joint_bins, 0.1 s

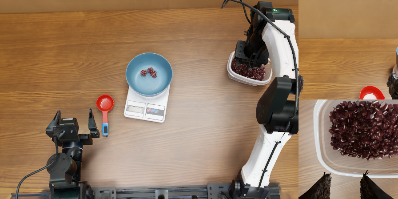R joints -6 128 115 -81 0 11, 425 -303 118, -2 -1 -100, -28 -96 2, 29. L joints 3 2 1 -5 2 1, 245 256 186, 99 2 -11, 2 -100 -1, 94. Camera 26 31 913, 33 0 -94, -3 -100 -1

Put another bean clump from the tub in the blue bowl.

126 129 129 128 128 128 79 128 128 128 128 128 128 255
